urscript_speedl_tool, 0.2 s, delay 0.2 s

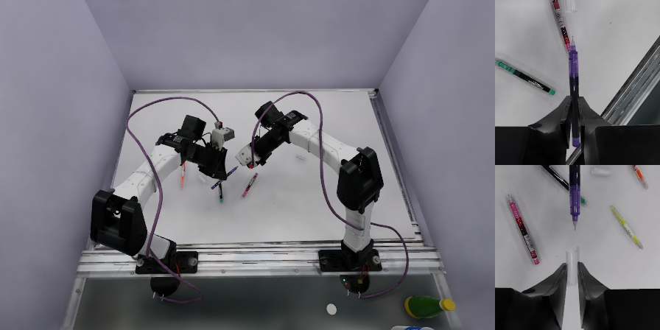R 5 814 486, -65 74 -18, -64 -41 64, 13. L -76 805 420, 65 75 14, 64 -44 -62, 9. Camera 951, 0 87 49, 100 0 0

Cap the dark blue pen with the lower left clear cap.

speedl(in_tool([0.005, 0.001, 0.006, 0.00, 0.00, 0.00]), a=5) # right
rq_move(255) # right
speedl(in_tool([0.000, 0.000, 0.000, 0.00, 0.00, 0.00]), a=5) # left
rq_move(255) # left
